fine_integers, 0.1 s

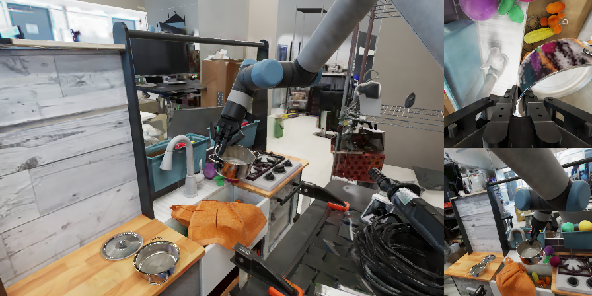R 680 -115 270, 9 48 -87, -97 -14 -18, 7. Camera 181 459 550, 61 -72 -34, -76 -65 0
67979,-11540,27043,-20585,17045,3415,750

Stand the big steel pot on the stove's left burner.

68014,-11642,27030,-20550,17088,3397,32
